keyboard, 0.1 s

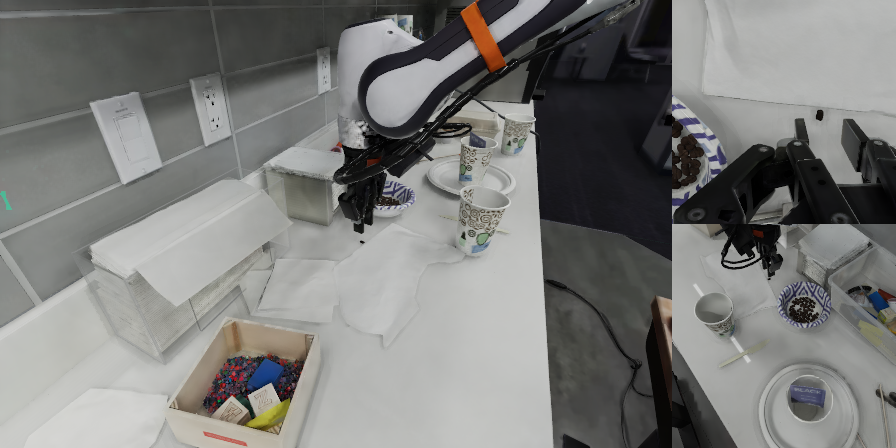R 50 365 566, 3 100 1, -57 2 -82, 32. Camera 413, -1 54 84, 100 1 0

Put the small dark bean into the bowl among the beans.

> f7 x1
